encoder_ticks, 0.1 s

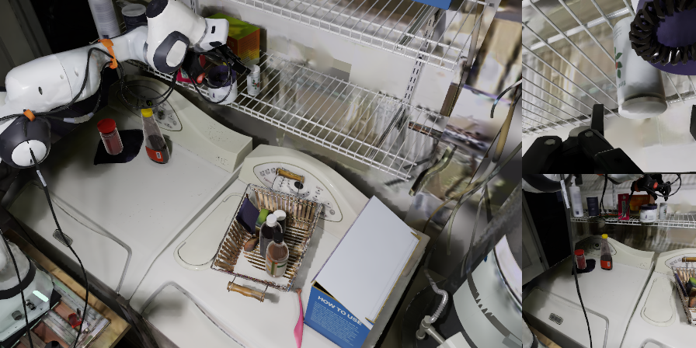R joints -20 23 5 -76 -13 140 17, 799 -243 426, 59 -28 -76, 43 90 0, 63. Camera -51 -902 1210, 52 36 -77, 57 -82 0
1825,2307,2105,1186,1903,3641,2241,63

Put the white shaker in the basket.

1827,2393,2103,1267,1896,3660,2238,64
